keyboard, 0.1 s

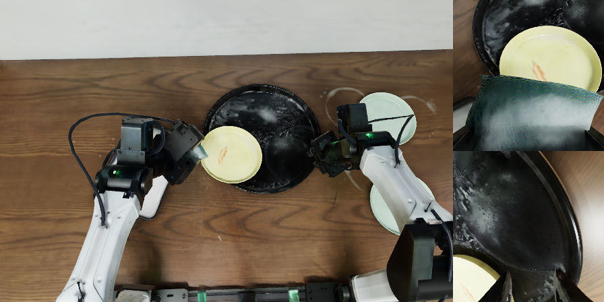R 241 815 290, -27 94 22, 50 33 -80, 29. L -86 717 268, 49 73 48, 67 4 -74, 58. Camera 909, 1 94 35, 100 -1 0

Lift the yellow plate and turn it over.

R> a23 f1 s6 q2 x1 L> x40
